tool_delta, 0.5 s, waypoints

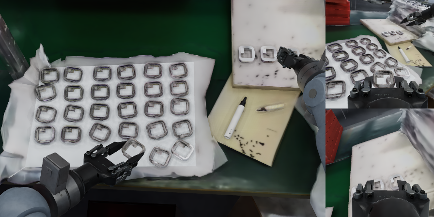R 325 884 590, 1 64 77, 94 25 -23, 53. L -69 888 331, 61 51 61, 76 -19 -62, 49. Camera 989, 0 90 44, 100 0 0

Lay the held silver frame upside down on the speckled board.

R478389387509466580507 L596500530472519464486
